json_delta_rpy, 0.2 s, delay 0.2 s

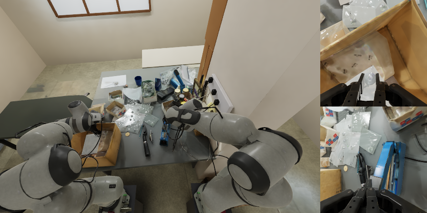R 445 -53 223, 24 46 -85, -7 -87 -49, 0. L 381 464 187, -1 0 -100, -50 -86 0, 25. Camera -114 -21 1082, 64 1 -77, -2 -100 -3

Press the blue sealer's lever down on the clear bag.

{"left": {"position": {"x": -0.5, "y": 0.1, "z": -1.3}, "rotation": {"roll": 0.1, "pitch": 0.1, "yaw": 0.2}, "grip": 0.52}}
